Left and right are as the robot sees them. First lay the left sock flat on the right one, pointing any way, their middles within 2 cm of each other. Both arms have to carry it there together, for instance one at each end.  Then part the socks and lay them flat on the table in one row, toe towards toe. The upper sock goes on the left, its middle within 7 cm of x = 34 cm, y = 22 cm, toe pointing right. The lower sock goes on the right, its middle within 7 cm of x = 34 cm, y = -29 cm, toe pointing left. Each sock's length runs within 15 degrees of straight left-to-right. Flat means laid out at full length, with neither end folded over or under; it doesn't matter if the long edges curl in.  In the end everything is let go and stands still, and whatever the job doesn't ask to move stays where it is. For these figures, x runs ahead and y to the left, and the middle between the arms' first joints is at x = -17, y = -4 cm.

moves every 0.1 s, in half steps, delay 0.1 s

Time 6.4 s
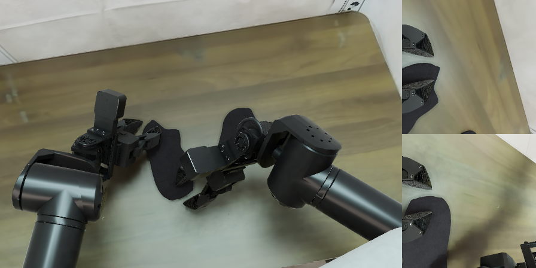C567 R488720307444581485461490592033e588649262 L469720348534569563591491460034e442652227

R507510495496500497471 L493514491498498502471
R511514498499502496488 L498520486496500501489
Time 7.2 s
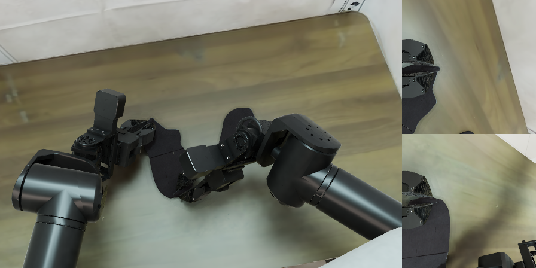C567 R488720307443581484461490591009e588649262 L469719349534569564592491461009e442653227

R511512498 L498516488
R509512497 L498516488
R509512497 L498516488
R509512497 L498516488
R509512497 L498516488
R508486501 L501492482
R505460507 L504466478
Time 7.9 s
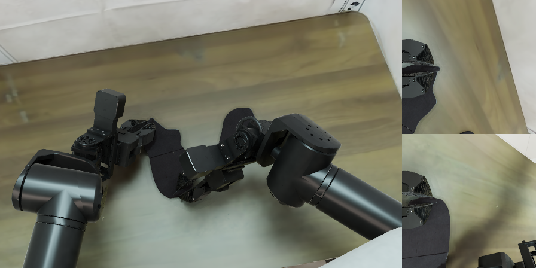C567 R488720307444581484461491592009e588649263 L469719348534570563592491461009e441653226

R512426516 L516430486
R520404524 L526400502502498500492
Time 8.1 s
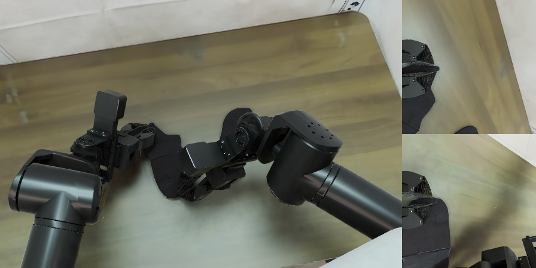C567 R489715307445582483460492591009e589648263 L469716345534571562592491461009e441653226

R544424525502498502491 L545418511502496500492
R557452523 L559444522
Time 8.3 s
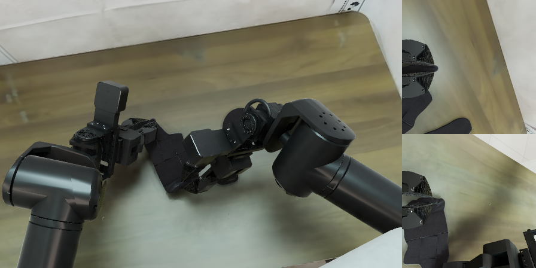C567 R491706309445582483460492591009e592646265 L472707345532571562592491462009e442653226

R562474520500498498491 L562466516
R562484516 L562478518500498498492
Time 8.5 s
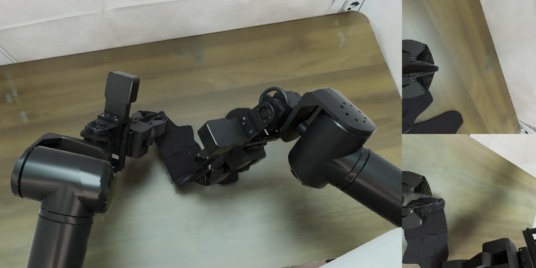C567 R498702311445582483459491591009e597645265 L478703347532571563592491463009e445653229

R566492519500496500491 L564488518500494500492
R573498522 L570492517
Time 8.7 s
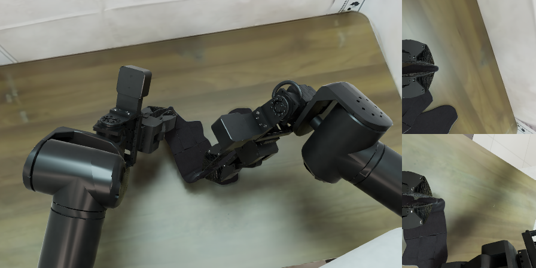C567 R503700313445582482457491590009e601643265 L483701349531571563593491464009e449653231

R574500520498498498491 L572494516500498498492e532496526
R574502520 L570496517500496500492e528492527
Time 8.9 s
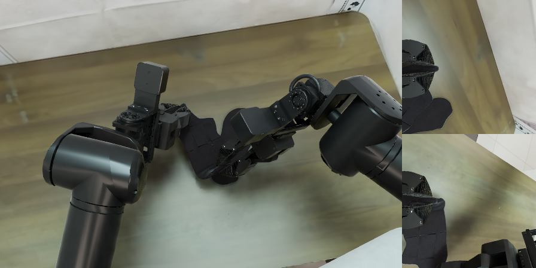C567 R510700315445582481456491589009e605642265 L490701350530571563593491466009e454653233

R571502522498498498491 L566498517
R560528516 L561522514498498498492
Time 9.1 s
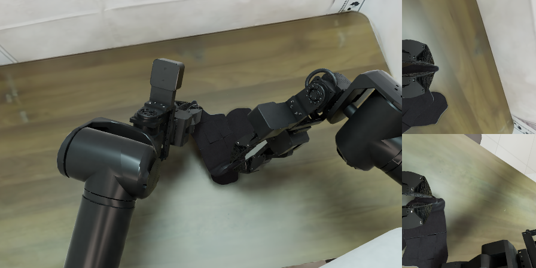C567 R519700317446582480455492589009e609640265 L498701352529572564594492467009e458653236

R548550514500498500491 L547546512
R539558508 L536558504e507496507
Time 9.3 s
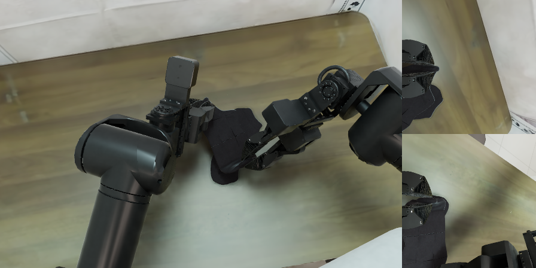C567 R522702318446582480454491588009e611639265 L502703354529571564594491468009e460652237

R528538504 L522536500e491494509
R515532496 L504530503
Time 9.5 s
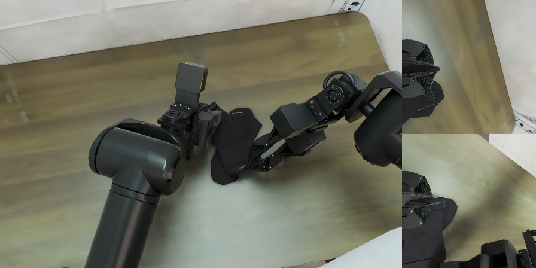C567 R526707319446582480454492588009e611639264 L505708354529572563594490468009e461652237

R507534495 L497530508
R508538491 L499534504
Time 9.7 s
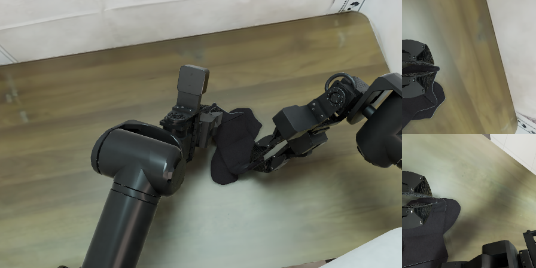C567 R527711319446582480454492588009e611640264 L505712355529572564594490468009e460652238

R503530492 L500528502e484492512
R501524496 L504524501e480490513
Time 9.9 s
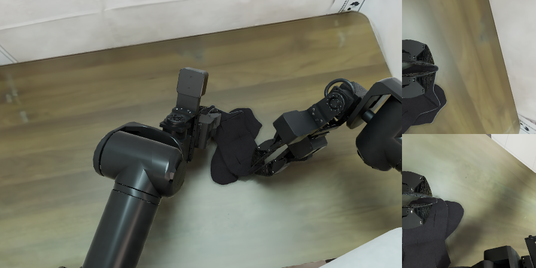C567 R528713318447582479454492588009e611640263 L505714355529571564594490468009e459651239

R500520498 L500524498
R500516500 L503520494
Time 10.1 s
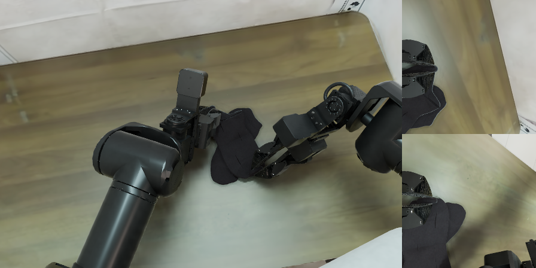C567 R528715318447582479454492588009e610640263 L505715356528571564594491469009e457650240

R500514500 L505518495
R498512500 L507518495e487492508
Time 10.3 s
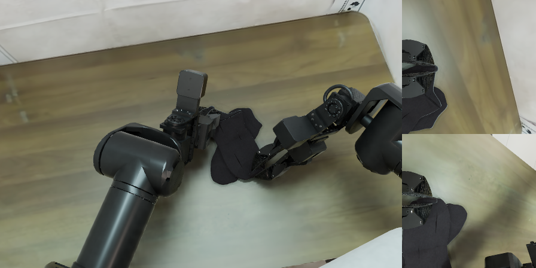C567 R529717318447582479453493588009e610641263 L504717356528571564595491469009e457650240

R498512500 L507518493e484492510
R498510502 L505520493
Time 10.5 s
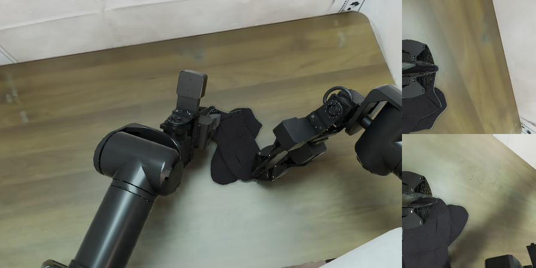C567 R529718317447582479454493588009e610641263 L505717357528571565595490469009e456650241

R498506502 L506518491
R495502503 L506514489
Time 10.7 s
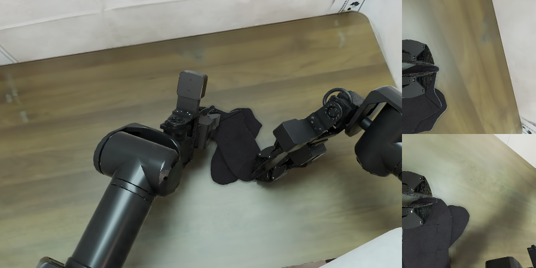C567 R529719317447582479454493588009e610641263 L504718357528571565595491469009e455649242

R495500503 L508510489e493498503
R495500503 L508510489e493498503
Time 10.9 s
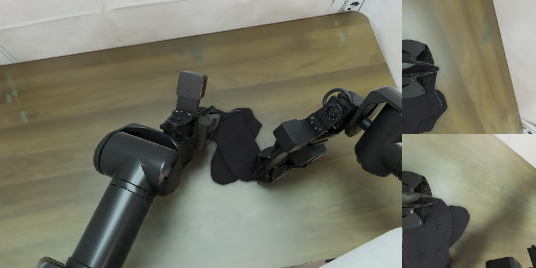C567 R529719317447582479454493588009e610641263 L504718357528571565595491469009e455649242

R495500503 L508510489
R495500503 L508510489
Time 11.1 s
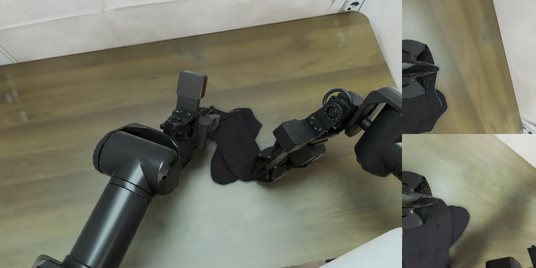C567 R529719317447582479454493588009e610641263 L504718357528571565595491469009e454649242

R495500503 L508510489
R495498503 L508510489
R495498503 L508510489
R495498503500500500525 L508510489498500500526
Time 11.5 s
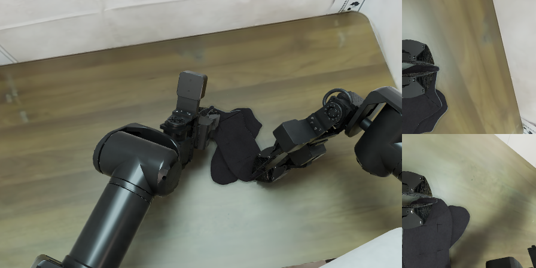C567 R529719317447582479454493588009e610641263 L504718357528571565595491469009e454649242

R495498503500500500525 L508510489498500500526
R498500502500500500522 L510510489496500499522
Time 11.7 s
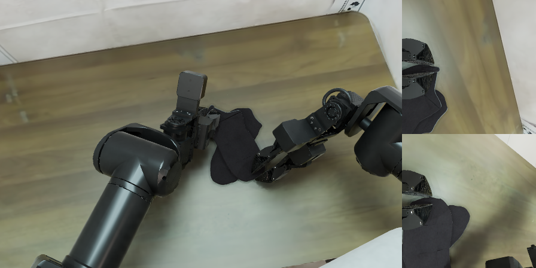C567 R529719318447582479454493588018e609641263 L504719357528571565595491469018e454649242

R502502500500500500509 L508508491498500500509
hold
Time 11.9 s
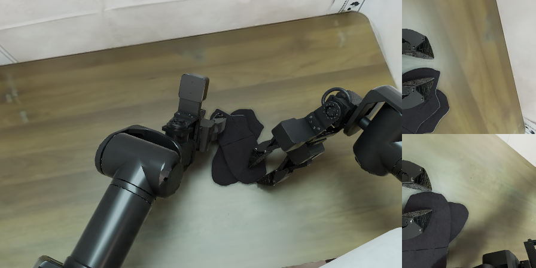C567 R528719318447582479454492588032e609641263 L505719356528572564594491469032e455649242

hold
hold
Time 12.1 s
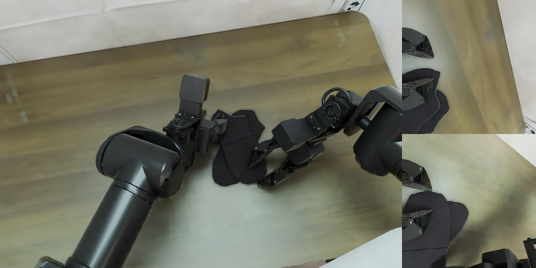C567 R528719318447582479454492588033e609641263 L506720356528572564594490469033e455649242

hold
R500482498 L498482502500502500500
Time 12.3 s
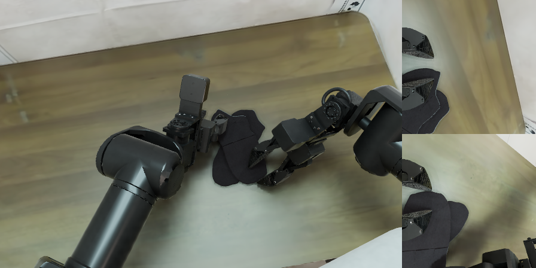C567 R528719318447582479454492588033e609641263 L506720355528572564595490469033e455649242

R500464498 L498466500500506500500
R500458502 L497464504502508500500
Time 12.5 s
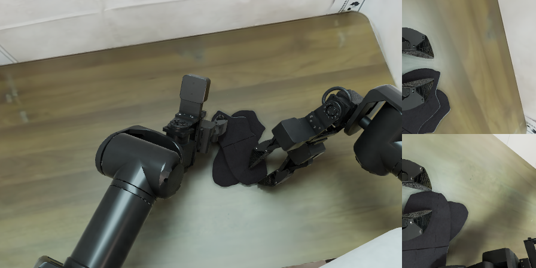C567 R528717318447582479454493588033e610641263 L506719354529572563594491468033e454649242

R500468502 L498468510504508499500
R500476500 L501478506502506498500
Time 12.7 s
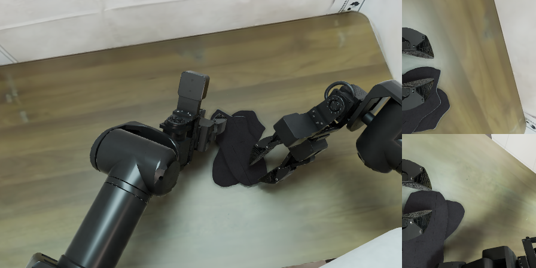C567 R528713318447582479453493588033e611640263 L505716354530572562593491465033e452648242

R500480500 L501482504502504498500e476486510
R502484500 L503480505502504498500e474486512
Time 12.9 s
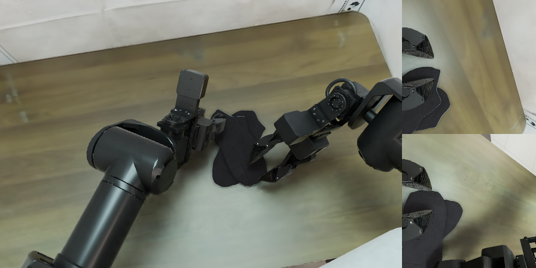C567 R528711318447582479453493588033e612639263 L506715354533572561592489463033e450647243

R502486500 L497484508504504503500
R502488500 L501484508504504501500
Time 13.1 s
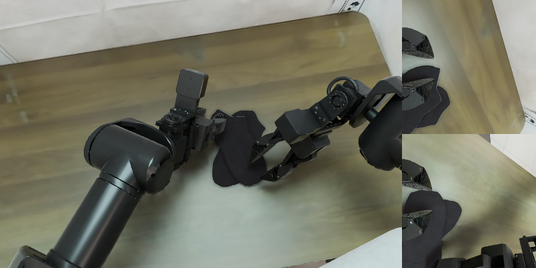C567 R528710318447582479453492588033e612639263 L505715354533572561592490462033e449646243

R500488500 L503486507
R500488500 L499484506502504498500
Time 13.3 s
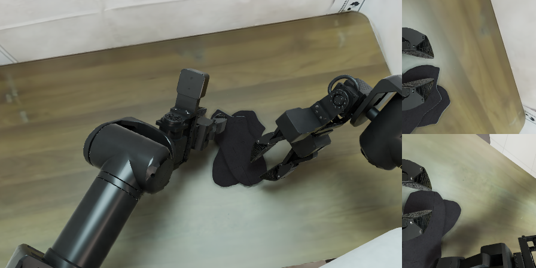C567 R528709318447582479453493588033e613639263 L506714354533572561591491461033e448646243

R500490500 L501484506
R502494502 L499486508
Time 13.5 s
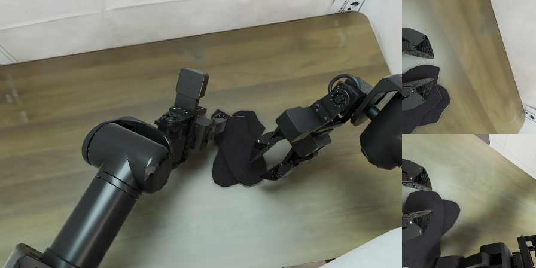C567 R528708318447582479453493588033e613639263 L505714353534572560591491460033e447646244

L503488507e491492507
L503490507e491492507
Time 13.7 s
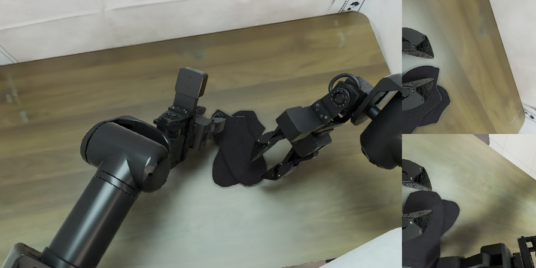C567 R528707318447582479453493588033e613639263 L506713354535572560591490459033e447646244

L497494508
hold
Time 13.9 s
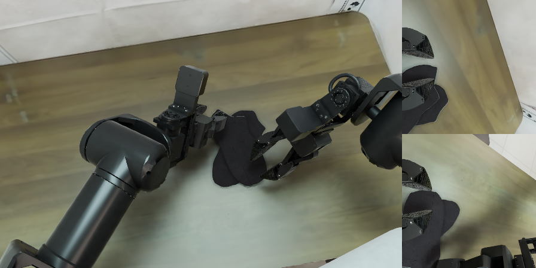C567 R528707318447582479453493588033e613639263 L506712354535571561591491459033e446645244

hold
hold
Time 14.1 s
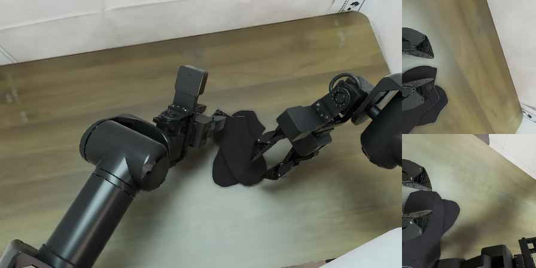C567 R528707318447582479454493588033e613639263 L505712354535571561591491459033e446645244

hold
hold
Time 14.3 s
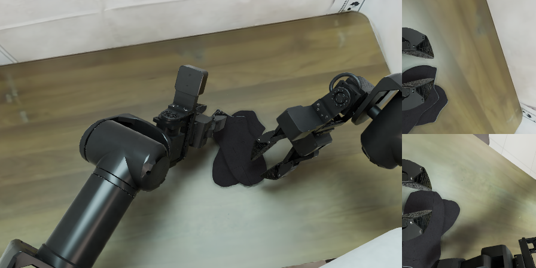C567 R528707318447582479454492588033e613639263 L506712354535571561591491459033e446645244

hold
L504512501502504500500
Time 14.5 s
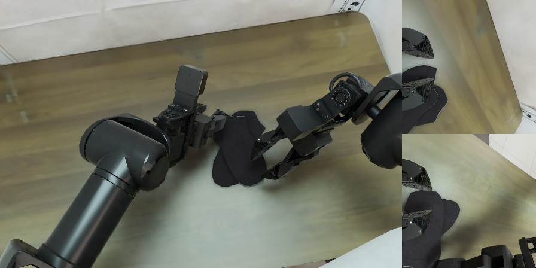C567 R528707318447582479454492588033e613639263 L506712354535571561591491459033e446645245

L508522501502506500500
L505522497
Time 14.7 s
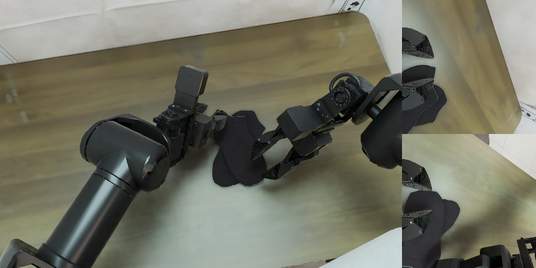C567 R528707318447582479454492588033e613639263 L506713355536571561590491458033e446645245

L506516499500504500500
L508512499
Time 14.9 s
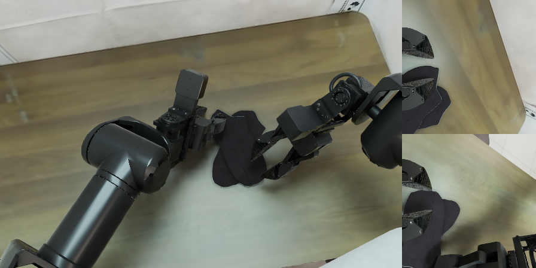C567 R528707318447582479454492588033e613639263 L506716355537571561589491456033e446645245

L506516499
L506514499500504500500
